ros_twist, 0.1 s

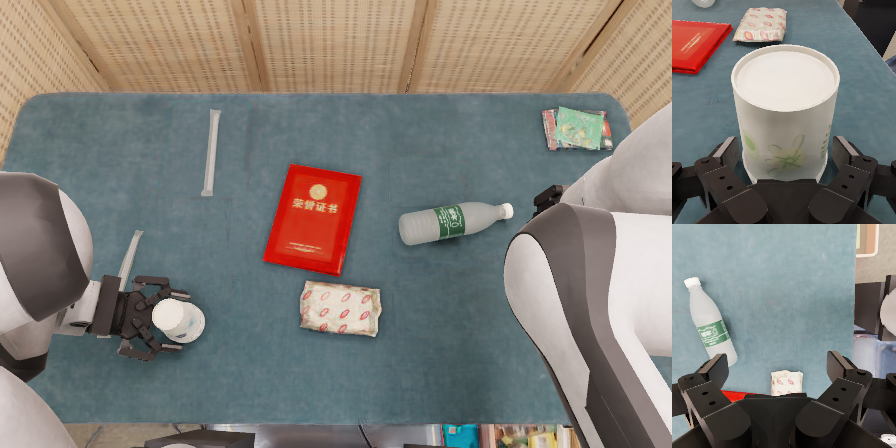R 333 -248 315, 1 0 -100, -100 1 -1, 85. L 275 285 23, 1 -81 -58, -100 -1 0, 83. Camera 157 2 874, 36 1 -93, 6 -100 1

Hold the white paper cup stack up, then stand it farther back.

right_twist: {linear: {x: 0.000, y: 0.000, z: 0.000}, angular: {x: 0.00, y: 0.00, z: 0.00}}
right_gripper: {position: 0.085}
left_twist: {linear: {x: 0.000, y: 0.000, z: 0.000}, angular: {x: -0.01, y: 0.00, z: 0.03}}
left_gripper: {position: 0.071}
